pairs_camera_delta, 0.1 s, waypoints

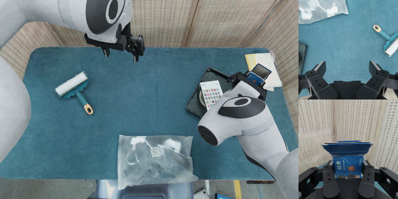R 384 -75 654, 69 -54 49, 71 64 -29, 46. L -88 -137 571, -2 41 91, -97 -22 8, 85. Camera 863, 1 -37 -93

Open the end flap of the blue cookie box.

R: position x=+28 y=+10 z=+25 rotation rx=-1.1 ry=+0.9 rz=+3.5 grip=-1 | L: position x=+0 y=+0 z=+0 rotation rx=-0.3 ry=+0.0 rz=+0.0 grip=+1
